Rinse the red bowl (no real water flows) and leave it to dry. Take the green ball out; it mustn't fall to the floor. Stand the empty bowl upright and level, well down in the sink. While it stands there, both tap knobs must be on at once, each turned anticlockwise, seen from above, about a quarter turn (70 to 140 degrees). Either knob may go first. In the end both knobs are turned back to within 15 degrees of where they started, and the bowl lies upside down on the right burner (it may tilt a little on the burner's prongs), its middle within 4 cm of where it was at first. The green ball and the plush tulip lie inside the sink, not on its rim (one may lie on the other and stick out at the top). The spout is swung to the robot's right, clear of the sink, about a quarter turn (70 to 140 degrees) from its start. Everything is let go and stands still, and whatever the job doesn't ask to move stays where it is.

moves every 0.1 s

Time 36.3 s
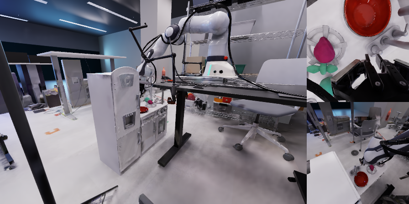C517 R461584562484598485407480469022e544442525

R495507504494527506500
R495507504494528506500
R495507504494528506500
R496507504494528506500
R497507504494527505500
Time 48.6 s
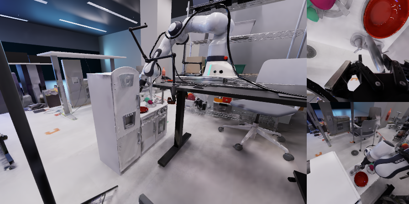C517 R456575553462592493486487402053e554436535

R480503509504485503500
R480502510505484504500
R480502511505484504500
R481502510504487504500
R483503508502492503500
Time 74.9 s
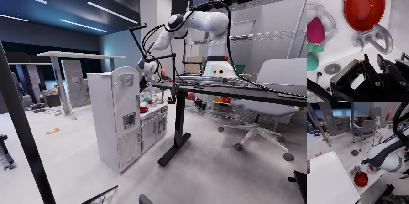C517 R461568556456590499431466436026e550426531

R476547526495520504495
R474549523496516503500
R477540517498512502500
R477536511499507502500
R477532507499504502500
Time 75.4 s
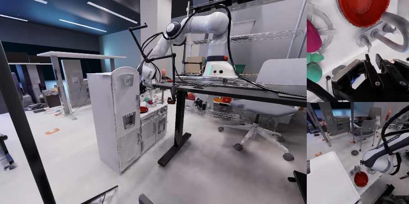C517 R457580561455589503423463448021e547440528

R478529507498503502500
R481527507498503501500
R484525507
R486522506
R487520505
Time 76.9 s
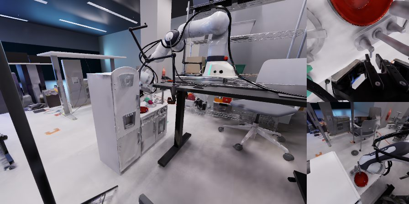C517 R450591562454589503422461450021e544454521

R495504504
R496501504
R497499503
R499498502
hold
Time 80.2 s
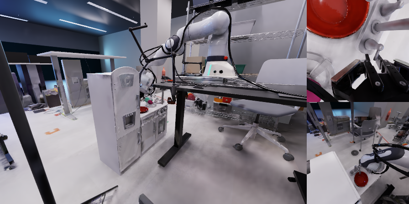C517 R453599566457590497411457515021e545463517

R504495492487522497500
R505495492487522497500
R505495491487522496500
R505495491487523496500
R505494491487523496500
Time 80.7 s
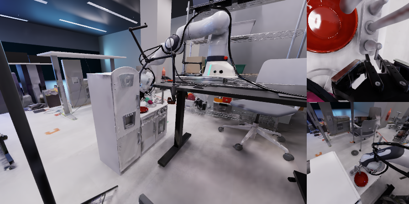C517 R455599564458591495418465546021e544461517

R503494492491516497500
R502495493494510498500
R501495493497505499500
R500495494498503500500
R500495494
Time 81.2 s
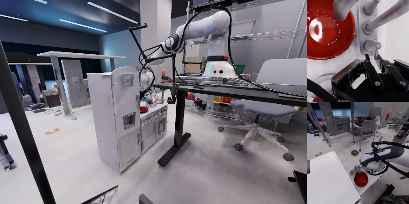C517 R456599564459591494423469556021e543460516

R499495494
R499496495
R499497496
R500499497
hold
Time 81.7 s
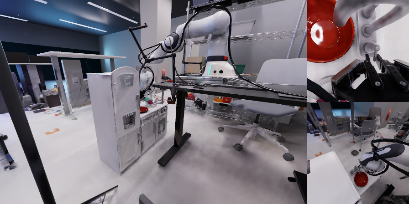C517 R455597562459591493424470558021e542458516

hold
R501502500
R501502500
R501502500
R501502500
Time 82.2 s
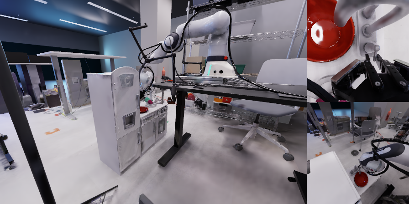C517 R455597563459591493423470557021e542457516

R501502500
R501502500
R501502500
R498501502
R496501504
R497497505
R499494505
R506477506
R514460507
R522441508
R527426506
R527420501500495501500
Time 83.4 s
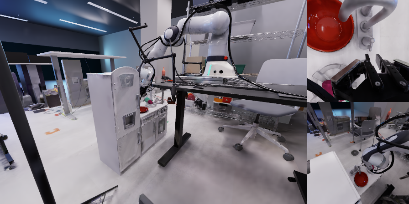C517 R461585566460591495423469556021e542443520

R526420495502491501500
R518437488505485502505
R511454483507481502505
R503472481509478502507
R497483484510477502500
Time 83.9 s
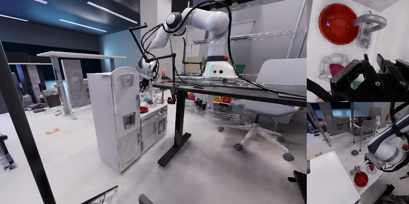C517 R467568561460591493414465536028e546422525

R492489487511476503506
R488491491511476504500
R487490493511477505507
R486490496511477505500
R485490497511477505506
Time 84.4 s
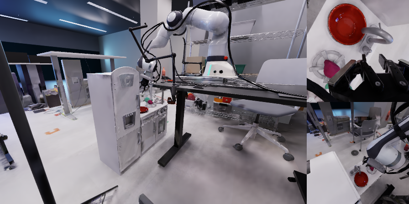C517 R466567554461591491408461502037e547420526

R484490497511477505500
R484490496512477505506
R483490496512477505500
R483490496512477505506
R483491497512477505500
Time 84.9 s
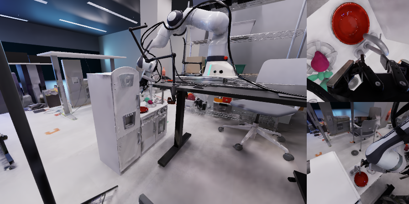C517 R463567549461592491414460468045e547420526

R484491498511477505506
R484491498511477506500
R484491499511479506507
R484491500510482505500
R485492502509485505500
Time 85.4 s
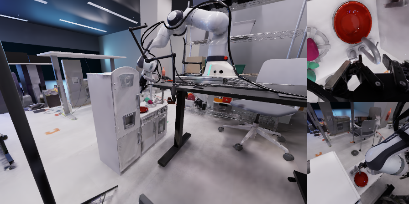C517 R461566544461591490429463441053e547420526

R484492502508486505500
R484492502508486505500
R484492503508486505500
R485493505507490505500
R486493508505495504500
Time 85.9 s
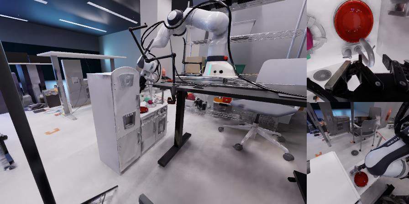C517 R460565541461592489441466426053e547420526

R487493510503498504500
R487493511502500504500
R487493511502500503500
R487493511502501503500
R488494510501501503500
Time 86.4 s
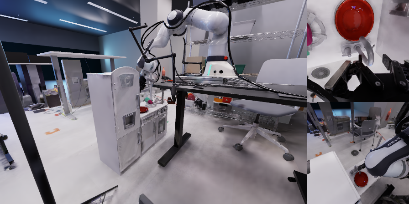C517 R459565542460591490444467424053e548420526

R490496508500502503500
R493498505
R496502503
R498504500
R498505499
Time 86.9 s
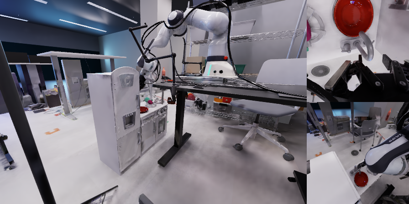C517 R457563544458590491444466425053e549420528

R499504498
R499502499
hold
hold
hold
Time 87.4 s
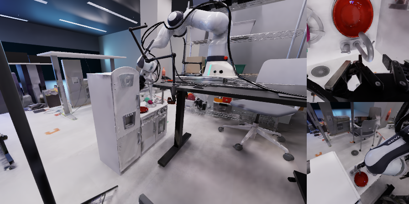C517 R457564543458590491443466425053e548421528

hold
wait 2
R495511498
R489523497500501499500
R484534496
R482543496500502499500
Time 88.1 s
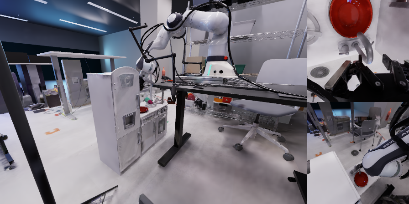C517 R454568542458590491442465426053e547425527

R492538506500500499500
R502530517
R506518525504491500500
R507508527507484501500
R505502523509478501500
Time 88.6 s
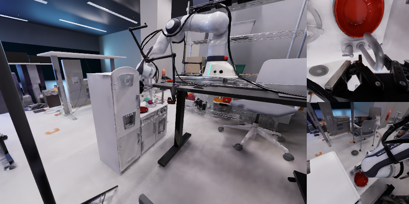C517 R453576546458590493448470420053e546434526

R503500520509475501500
R502500517509474500500
R501501516509475500500
R502502513507480500500
R501503512506482500500
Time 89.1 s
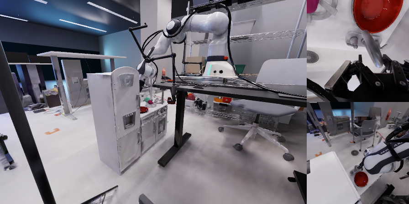C517 R453575551458590493472480406053e547435529

R501503511506482499500
R500503511505483499500
R500503512506483499500
R499503512506482500500
R500503511505485500500
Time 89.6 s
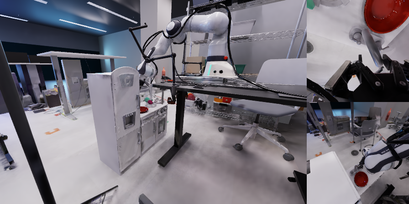C517 R451575554459591493490488401053e548436529

R501504509503489499500
R502504507501493499500
R503503505500495499500
R503503504500496499500
R504503504500497499500
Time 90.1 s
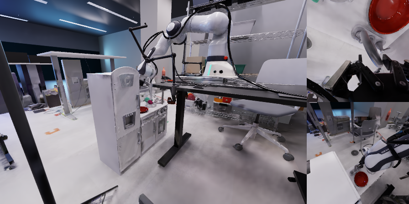C517 R451575555459591492496490401053e548437530

R504503503
R503502503
R502501501
hold
hold
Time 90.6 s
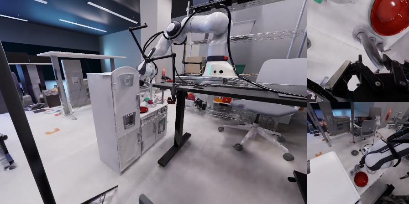C517 R452576556460591492498490401053e549437530

hold
R500498495501497500500
R499496491502494500500
R507478493502495500500
R514460495501496500500
R524449496498502498500
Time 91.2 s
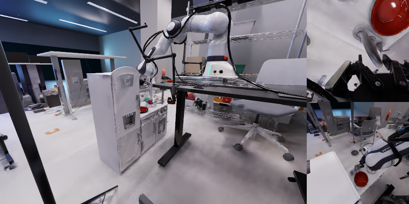C517 R452573556460591492502492400053e549434530

R533443497495506497500
R537456495490512495495
R539472490486517493495
R537485487484519491491
R534493486483520491495
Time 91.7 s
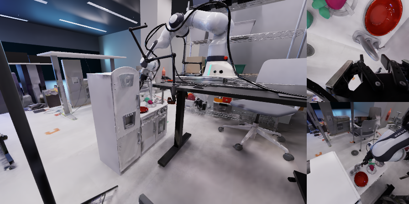C517 R461563557464592486487480403045e554421533

R531496487483521491491
R530496490484522491495
R530497492484522491490
R530497493484522491495
R531501492484522491491
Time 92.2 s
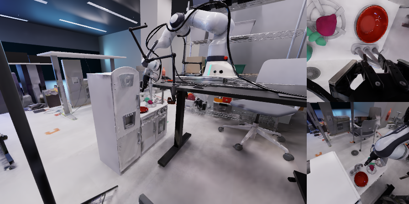C517 R469566556468592476461464415032e556420535

R531505491484522491495
R530516489486519491492
R528526487488517492500
R523529487490514494500
R517537487493511496500
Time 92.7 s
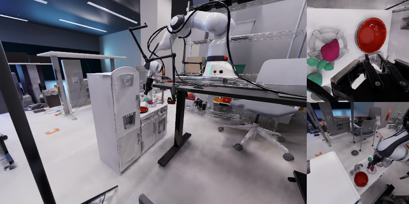C517 R479574553471590468443457430024e558424538

R512541488496508498500
R507542491498506499500
R502533495499505500500
R499529498501504500500
R498525500501504501500
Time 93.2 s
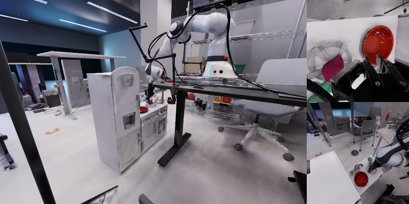C517 R484586549472589465440455434024e558434539

R498522501502503501500
R498520500502503501500
R497518500502502501500
R497515500502502501500
R497513500503502501500
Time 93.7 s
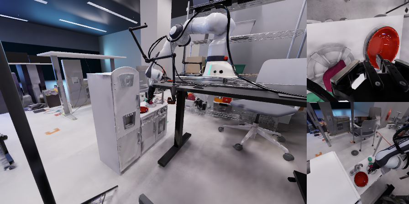C517 R485593548472589465439455435024e558439539

R497512500503502501500
R497511499503502501500
R496511499502502501500
R495508499502502501500
R495505500502502501500
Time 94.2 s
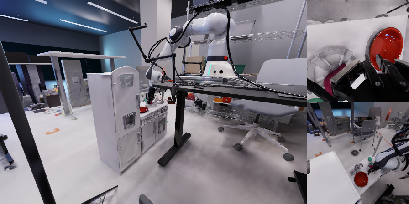C517 R485596548472589465439455435024e558442539

R495503500502502501500
R495501500
R495501500
R495501500
R496501499
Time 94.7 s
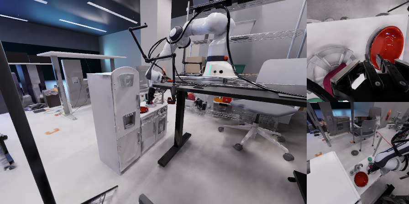C517 R485597548471590467439456434024e558443538

R497501499
hold
hold
hold
hold
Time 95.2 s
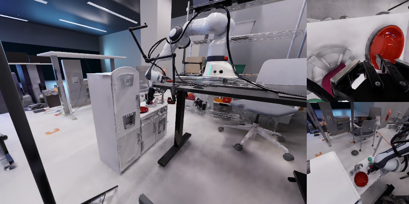C517 R484597548470590468438456435024e557444538

R497508497
R494518493
R491526490
R488533488
R490526492
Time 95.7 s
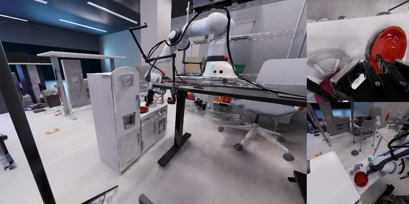C517 R482603545470590467439456434024e556449536

R493518497
R496509502501501500486
R497504505500501500486
R498503505500501500479
R499504503500500499489
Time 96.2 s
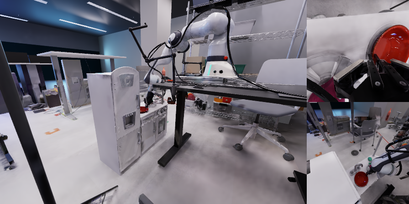C517 R481606544470590468439456434008e555453534

R500504501500500499491
R501504500499500499493
R504490500499500499494
R507476501499500499494
R509463501
R512450501
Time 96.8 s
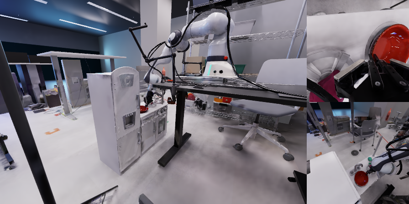C517 R480603546469590469439456434006e555451535

R513456498
R513466495
R514478493
R513486491
R511490491
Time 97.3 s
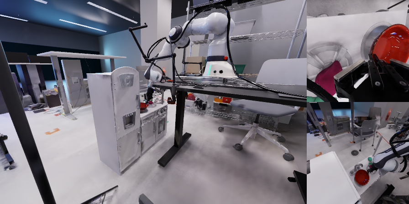C517 R481596547469590469439456434006e556443537

R509490493
R507490494
R506492496
R504495497
R502499497
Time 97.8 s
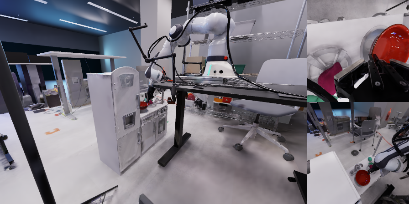C517 R483593546470590468439456434006e557439538

R501501498
R499502499
R498502500
R498502501
R498502501
R498502501
R498502501
R498502501
R498502501
R504481508504500496494
R510459515508500493494
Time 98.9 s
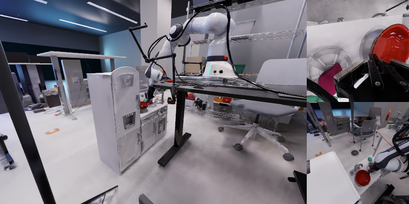C517 R483592546470590469438457435006e556436537

R518441522513499488494
R526427526516499484494
R533428529518499481494
R538434531519499480494
R541447531519499479494
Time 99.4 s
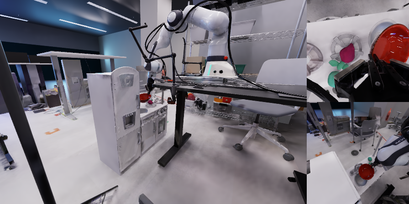C517 R488571558486598489432482429006e548416525

R542459531518499479494
R535473521513499483494
R533479523513500484494
R533480527514500483494
R527484522510500486494
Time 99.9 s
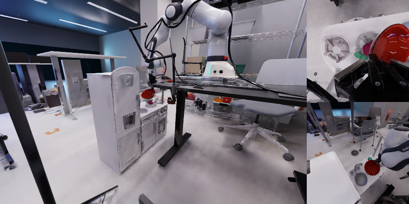C517 R498562569505600509431510428006e541408509

R526481525512499485494
R527481528513499483494
R523485524511499485494
R524486527513499484494
R526487532515499483494
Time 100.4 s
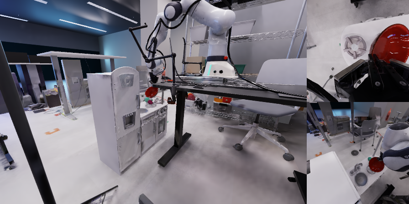C517 R506555578521595523434531432006e536409498

R529487539518500480494
R529489543520499479494
R526493545521499478494
R525496547521498478494
R524501549522498478494e487563481
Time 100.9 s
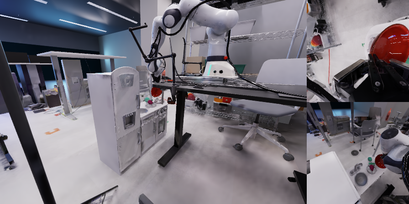C517 R517552591541581542443558442006e531420488

R524504550522498478494
R523507551522498477494
R522508551523498477494
R520508551523498477494
R519508551523497477494e509574513
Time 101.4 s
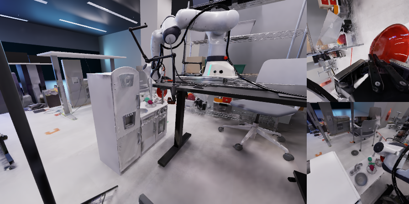C517 R529556606558557558459582460006e529442486

R514516543520497480494e514566521
R508522535516497484494
R502520526511498489494
R497518519507498493494e513528528
R494515514505498495494e511517527
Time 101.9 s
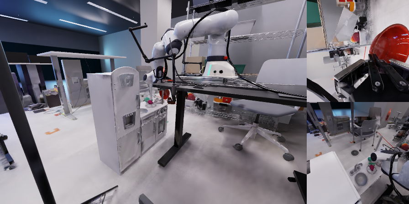C517 R534564615564539567473592473006e533459492

R493513509503499496494
R494512506
R495508505
R496508503e507501522
R498508502501500497494e507499523
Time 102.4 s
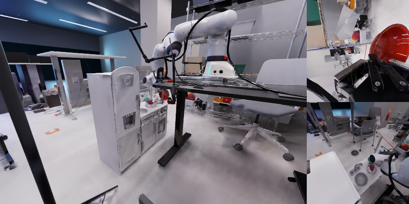C517 R533569616563537568474593474006e535462497

R498509502
R498506503
R497503502
R497503501e505497517
R497503500e504497515
